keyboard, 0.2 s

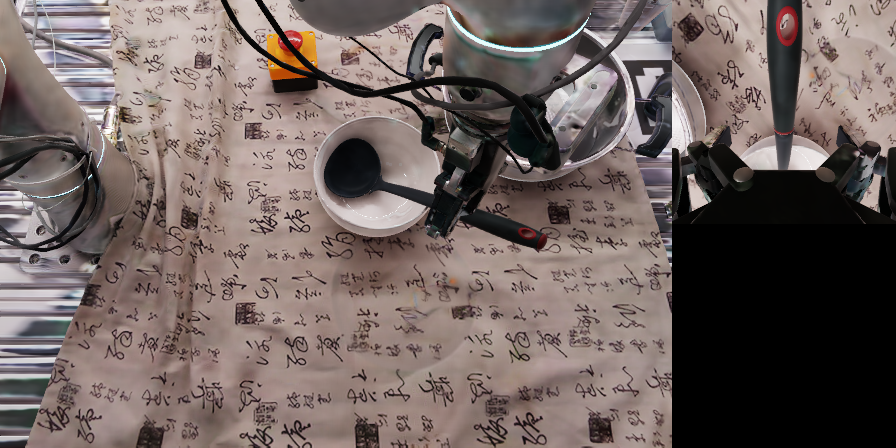R 156 591 259, 9 99 -8, -61 0 -79, 94. Camera 723, -1 93 37, 100 1 0

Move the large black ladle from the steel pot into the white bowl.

> d1 r2
